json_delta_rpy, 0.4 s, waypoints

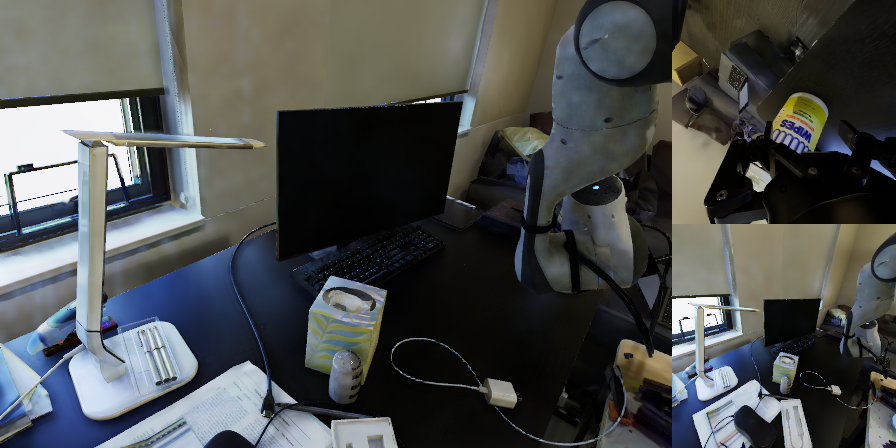R 412 239 118, 69 -7 -72, -42 76 -49, 88. Camera -543 243 571, 73 51 -46, 60 -79 8

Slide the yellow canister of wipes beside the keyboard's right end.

{"arm": {"position": {"x": 34.6, "y": -9.8, "z": -33.4}, "rotation": {"roll": 0.2, "pitch": 0.0, "yaw": 1.0}}}
